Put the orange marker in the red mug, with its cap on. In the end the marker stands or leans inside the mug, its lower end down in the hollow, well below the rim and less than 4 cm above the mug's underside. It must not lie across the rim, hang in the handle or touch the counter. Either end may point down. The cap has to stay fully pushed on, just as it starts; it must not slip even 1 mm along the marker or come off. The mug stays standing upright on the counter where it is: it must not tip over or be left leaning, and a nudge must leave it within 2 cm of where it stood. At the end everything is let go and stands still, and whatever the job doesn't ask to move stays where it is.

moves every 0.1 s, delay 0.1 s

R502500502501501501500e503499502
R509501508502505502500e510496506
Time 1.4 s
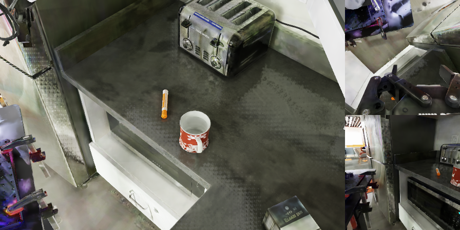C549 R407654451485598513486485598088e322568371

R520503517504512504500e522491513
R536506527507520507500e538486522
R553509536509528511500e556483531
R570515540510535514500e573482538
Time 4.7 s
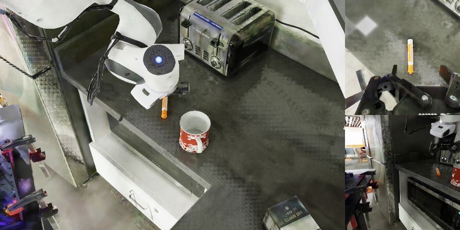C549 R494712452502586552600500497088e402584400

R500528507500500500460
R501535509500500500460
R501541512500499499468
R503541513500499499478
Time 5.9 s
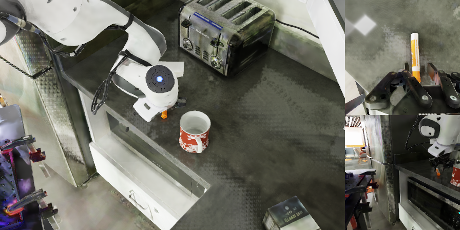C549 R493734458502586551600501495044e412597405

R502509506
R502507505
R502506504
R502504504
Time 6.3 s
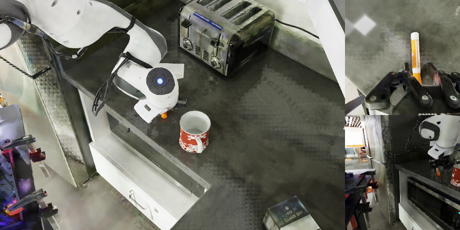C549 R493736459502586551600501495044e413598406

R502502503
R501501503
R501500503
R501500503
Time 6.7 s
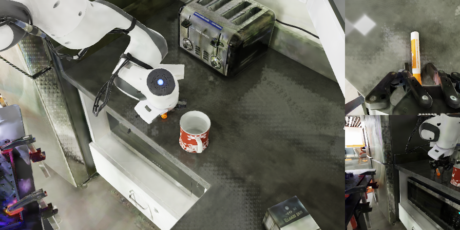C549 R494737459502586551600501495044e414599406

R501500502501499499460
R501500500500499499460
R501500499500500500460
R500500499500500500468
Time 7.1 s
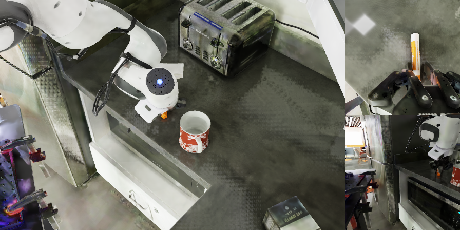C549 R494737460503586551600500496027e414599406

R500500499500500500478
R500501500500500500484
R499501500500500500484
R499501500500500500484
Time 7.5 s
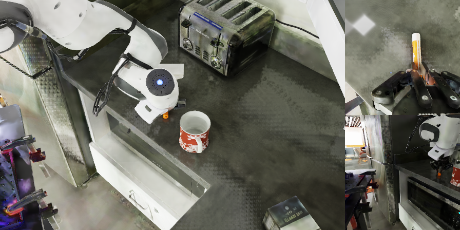C549 R494737460503586552600499496016e414599406

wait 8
R500488495499499500490
R501475490
R504460483491497499490
R506447476483495499490
R504440475477495499490
R501439477475495500490
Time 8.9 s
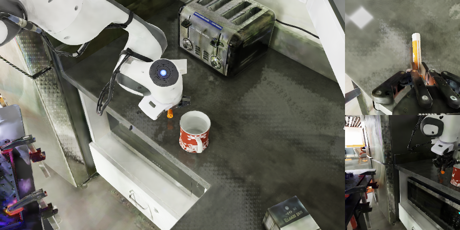C549 R498731455504590544600496499016e411596406

R500442477474495500490
R501448472473495500490
R505452468472496500490
R510454466472496499490
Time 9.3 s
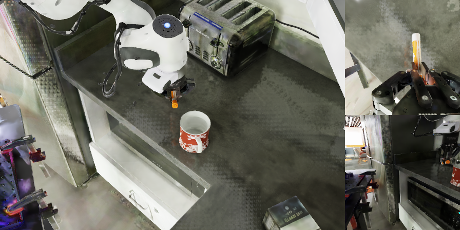C549 R501716450505598520599493509016e403589412

R514455464472497499490
R517456463472497499490
R520459461471497498490
R523461460471497497490
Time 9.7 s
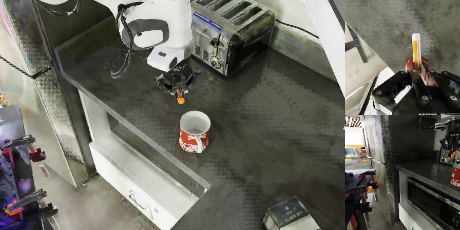C549 R506705441507600495598494517016e399588416

R525468460472497497490
R524475463474498497490
R522480467477499497490
R516484476483501498490
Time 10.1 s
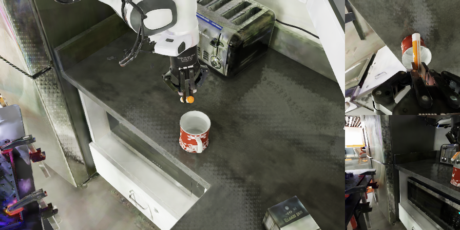C549 R512698432511596473597496525016e398590419

R514485478485501498490
R512484479486501498490
R512483479486501497490
R510483481487501497490
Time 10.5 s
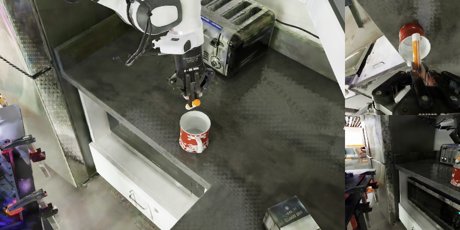C549 R515698428512592463596498528016e400593422

R509483483488502498490
R508483483489502498490
R508483483489502498490
R508483483489502497490
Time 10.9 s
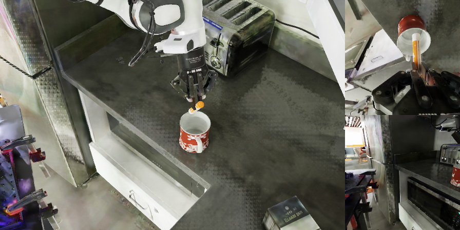C549 R517697425514589458596499529016e401595423

R506483486491502497490
R504484489492503498490
R502484491493503498490
R502483491494503498490
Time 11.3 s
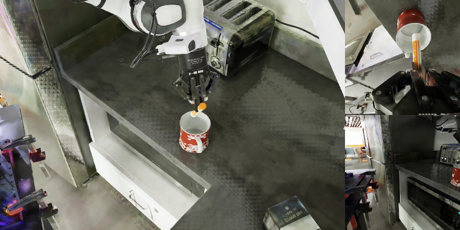C549 R519697423515588454595500530016e401596424

R502483491494503498490
R502483491494503498490
R501486493496503498490
R500491496497502499490
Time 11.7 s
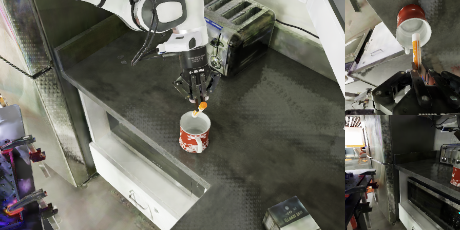C549 R519695422515586451596500529016e401596424

R500496498
hold
hold
hold
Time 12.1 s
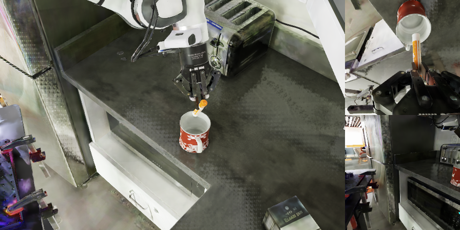C549 R519693421515585449596500528016e401596425

hold
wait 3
R499515501
R499530502
R499536503
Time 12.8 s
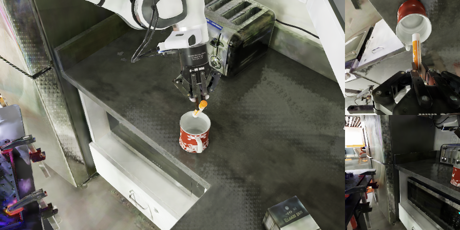C549 R519694421514585449596500527016e401597425

R500544506
R501544508503499499490
R501541509504499499490
R501533508504500499490
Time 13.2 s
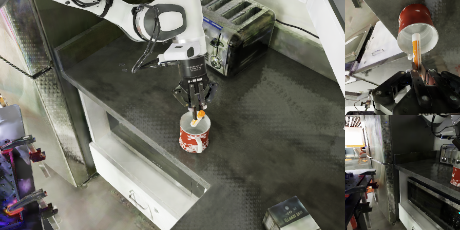C549 R518705421514583446596502528016e403602428

R501528508505500499490
R502523508505500499490
R502520508506500499490
R502518508506500499490
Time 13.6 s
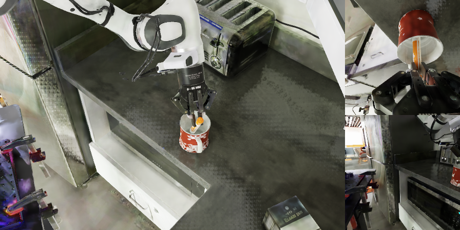C549 R518712421515582445596502528016e404606429

R502514508506500499490
R502514508506500499490
R502514508506500500490
R501515508506500500490
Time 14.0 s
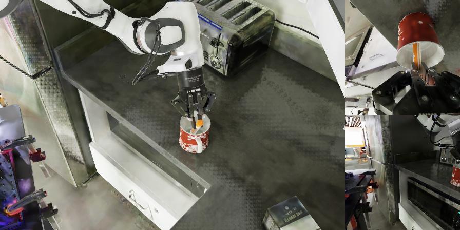C549 R518715421515582445596501528016e405607430

R502515508506500500490
R502514508506500499490
R503512508505501499515
R502509507505501499515
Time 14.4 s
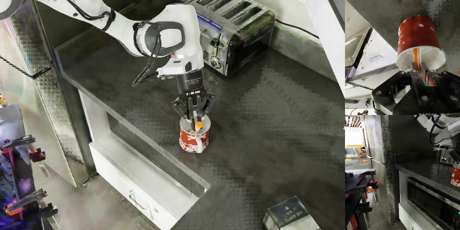C549 R518717421515583446596501528016e405608430

R502508507505500499515
R502507507506500500507
R502506507506500500500
R502506507506500500500
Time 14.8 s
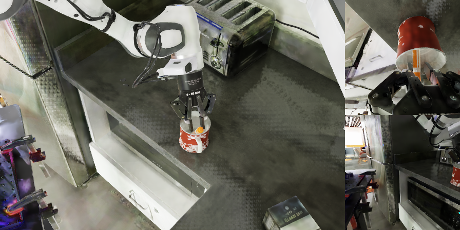C549 R518718422515583446596501528031e405608430

R501505505504500500500
R501503504
R500502502
hold
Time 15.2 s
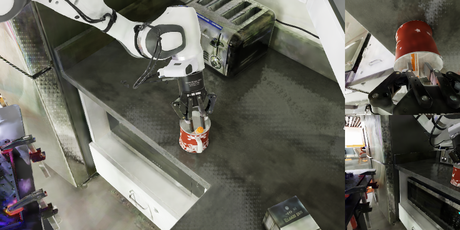C549 R518719423515585449596499527031e406609429

hold
hold
hold
hold
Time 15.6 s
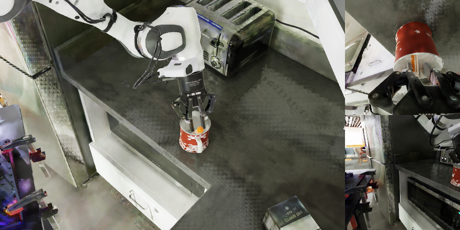C549 R518719423515585449596499528031e406609429

hold
R498487505
R497475509
R494457514500500500540
R490443516500501501540
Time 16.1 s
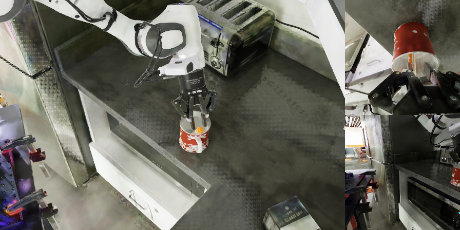C549 R520717425516585450596498529032e406608429

R487432514499501502540
R486428511498501502540
R487447504498501502536
R488468498497501501527
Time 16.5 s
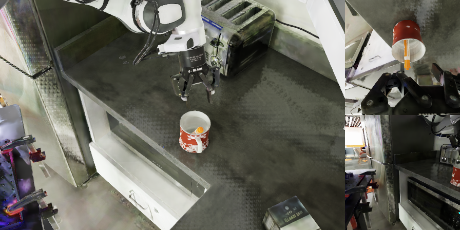C549 R519700431517586452596498529066e402601428

R489486494496502501518
R490495491496502501509
R490497491495502501500
R491497492496501501500
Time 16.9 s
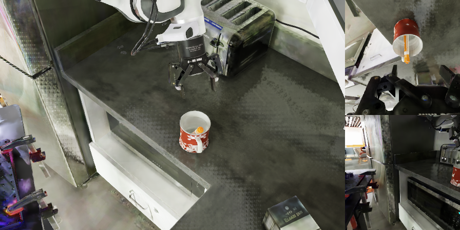C549 R518695432516587453596498529088e400598427

R493497493496501501500
R495497495497501500500
R497497497
R499498498
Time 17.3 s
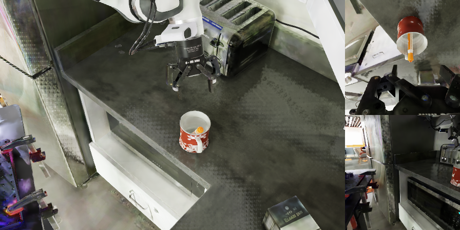C549 R517695430515585450596500528088e400598428

hold
hold
hold
hold
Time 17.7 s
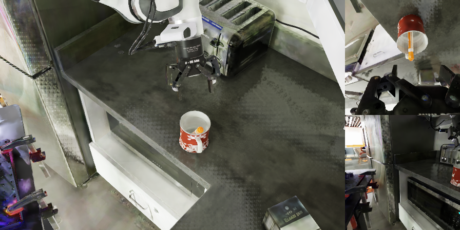C549 R516695430515585449596500528088e400598428

hold
hold
hold
hold
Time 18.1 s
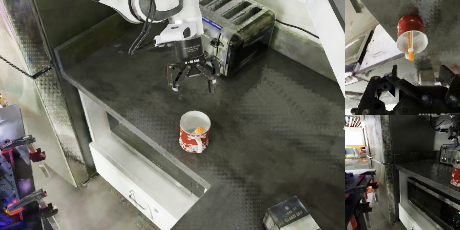C549 R516694430515585449596499527088e400598428

hold
hold
hold
hold
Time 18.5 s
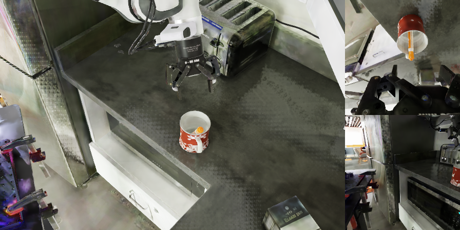C549 R516694430515585449596499527088e399598428

hold
hold
hold
hold
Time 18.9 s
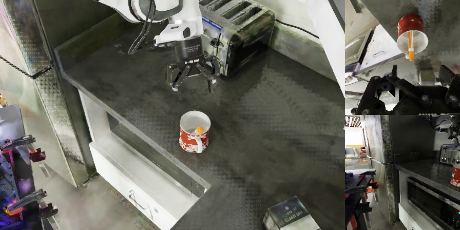C549 R516694430515585449596499527088e399598428

done
